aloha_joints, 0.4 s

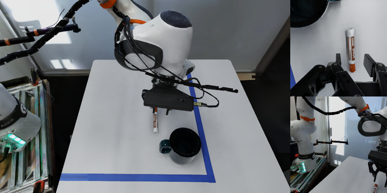R joints -4 15 -14 -129 6 143 -83, 505 -168 105, -3 0 -100, -87 49 2, 44. Camera 319 -480 631, 24 58 -78, 93 -37 0
[-0.071, 0.266, -0.246, -2.257, 0.098, 2.495, -1.453, 0.50]

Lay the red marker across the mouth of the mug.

[-0.071, 0.239, -0.220, -2.316, 0.107, 2.552, -1.512, 0.50]
